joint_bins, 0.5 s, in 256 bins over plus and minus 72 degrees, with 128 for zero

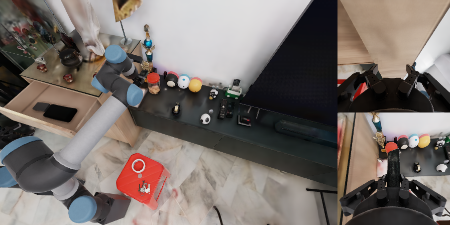R joints -197 -76 65 -102 -82 -13, 696 -287 497, 40 2 -91, -3 -100 -4, 40. L joints -162 -135 146 -18 -218 87, 255 266 346, 82 -57 7, -9 0 100, 85. Camera 174 -657 1122, 50 17 -85, 32 -95 0

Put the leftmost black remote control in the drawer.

139 83 163 140 142 102 0 128 128 128 128 128 128 255
